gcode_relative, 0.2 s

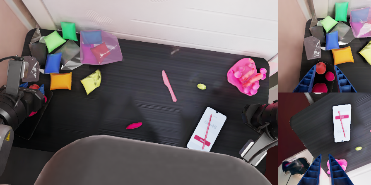R 270 -292 132, 2 4 -100, 44 90 4, 16. L 289 313 74, 59 2 -80, 3 -100 -1, 42. Camera 140 -14 941, 20 3 -98, 16 -99 0

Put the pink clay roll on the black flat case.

T1 G91 G1 X0.0 Y0.0 Z0.0 A0.0 B0.0 C0.0 S17.8
T2 G91 G1 X-0.2 Y-8.3 Z0.0 A0.0 B0.0 C0.0 S42.9
